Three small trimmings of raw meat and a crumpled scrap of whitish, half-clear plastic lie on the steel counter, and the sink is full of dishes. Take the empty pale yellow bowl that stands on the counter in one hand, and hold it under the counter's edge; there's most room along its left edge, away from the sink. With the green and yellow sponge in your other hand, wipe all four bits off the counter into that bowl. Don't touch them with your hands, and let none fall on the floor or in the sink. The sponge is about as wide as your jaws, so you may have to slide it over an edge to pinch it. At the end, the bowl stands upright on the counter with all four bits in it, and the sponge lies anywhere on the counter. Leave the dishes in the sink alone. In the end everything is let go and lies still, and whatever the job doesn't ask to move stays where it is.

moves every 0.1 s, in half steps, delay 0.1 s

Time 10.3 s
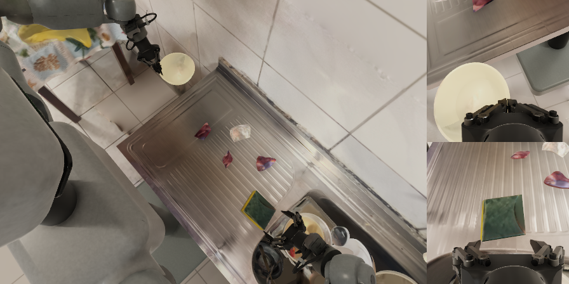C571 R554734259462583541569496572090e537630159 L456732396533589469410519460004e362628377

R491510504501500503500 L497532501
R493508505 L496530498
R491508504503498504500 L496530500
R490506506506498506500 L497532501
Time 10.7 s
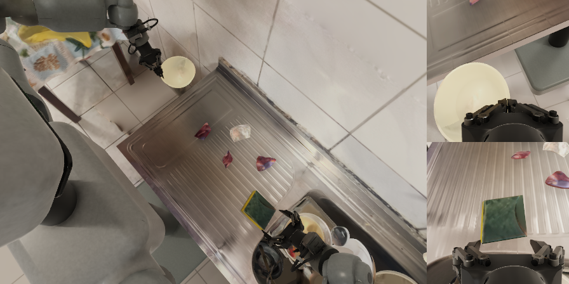C571 R553735260461582542569496572090e538630160 L456738396533589469410519460004e364629378

R490506506506500506500 L497532501
R490506506504500505500 L497532501
R490506506503500506500 L496532500
R490506506503500506500 L496530500
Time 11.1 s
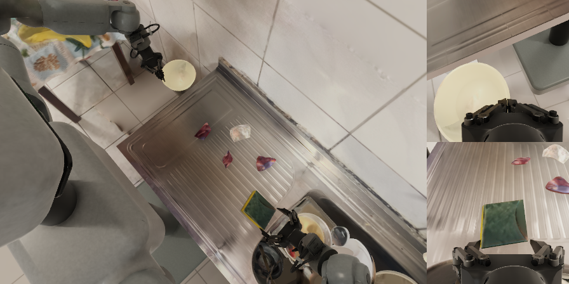C571 R551735261458579545569495572090e539630161 L456744397533589469410519460004e367630379

R485506510507500508500 L498528499
R480504516511498513500 L501528498
R481506515511498513500 L499526497
R481508515511500513500 L502520492
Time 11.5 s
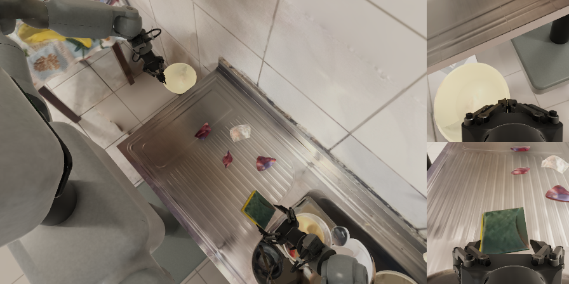C571 R548735265452572550569495572090e541630163 L456749396533589469410519460004e370631380

R478506515512500516500 L509514487
R482508508508498511500 L509510487e512490507
R488510505505498507500 L512506482e512488507
R490506506507500508500 L514502483
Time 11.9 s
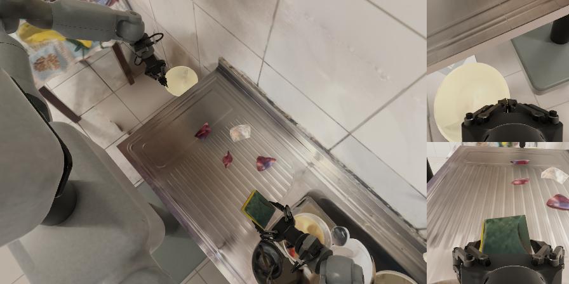C571 R545736268446564555569495572090e544631166 L458752394532589469410518460004e372631381

R491506504505500507500 L518498480
R493506501 L511500483
R496504500 L512500486
L512500486
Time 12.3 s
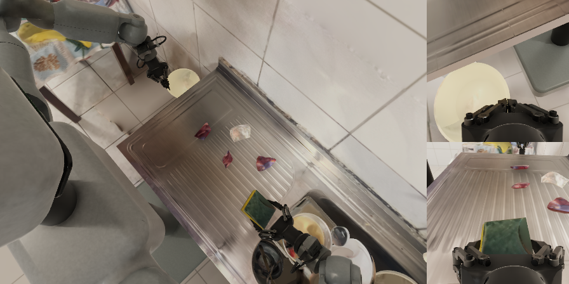C571 R544736268444560557569496572090e546631168 L460752391532589469410518460004e373630382

L513500484
L510500485
L509500487
L508500489
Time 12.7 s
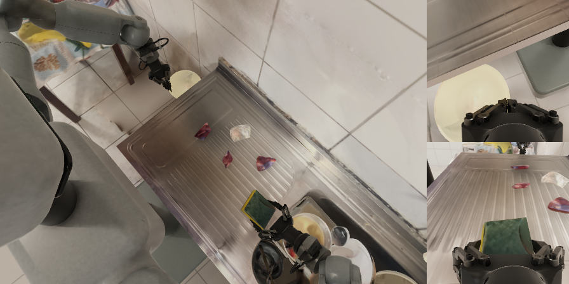C571 R544736268444560557569496572090e546631168 L462752389532589469410518460004e374630382

R500500500502500501470 L506500494
R500500500502500501470 L502500496
R498502499499500502479
R498502499500500500483
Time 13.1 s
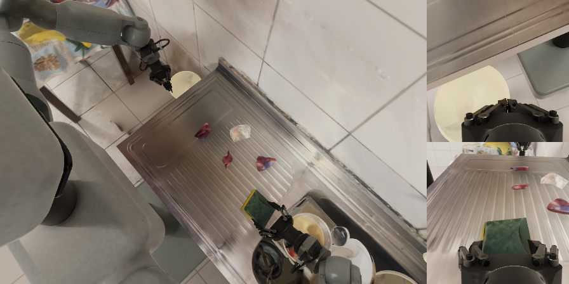C571 R544736269444559558569495572078e546631169 L463752389532589469410518460004e374630382

R498502499500500500483
R499502497500500500483
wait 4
R499498497
R501494498
R501490498
R502486501
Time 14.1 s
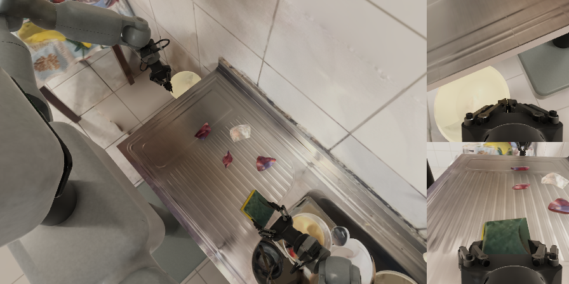C571 R543736268443559557569496572078e546631168 L463752388532589469410519460004e374630382

R503484504
R505482507
R506480510 Le504490502
R506480510 Le504490502
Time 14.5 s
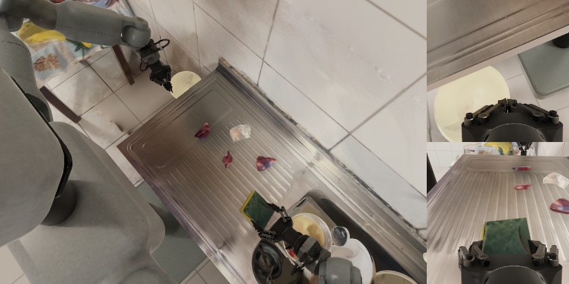C571 R543735267443560557569497573077e545631167 L463752388532589469410519460004e374630382

R504480509
R504480509 L503498499
R506482510
R506484510
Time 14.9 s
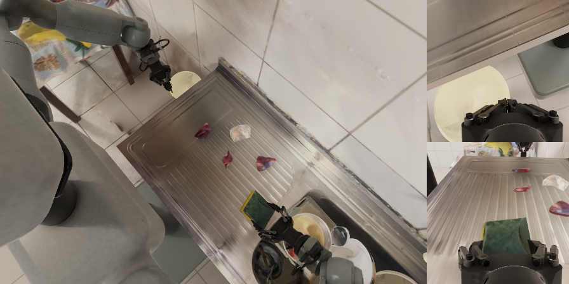C571 R543733267443560557569497573077e544631166 L463752388532589469410519460004e375630383

R504488509
R504488509
R505490507
R505490507
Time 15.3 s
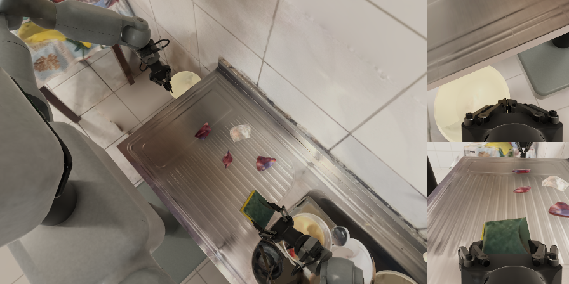C571 R543733267443560557569496573077e544631166 L463752388532589469410519460004e375629383

R503492506
R502494505
hold
hold
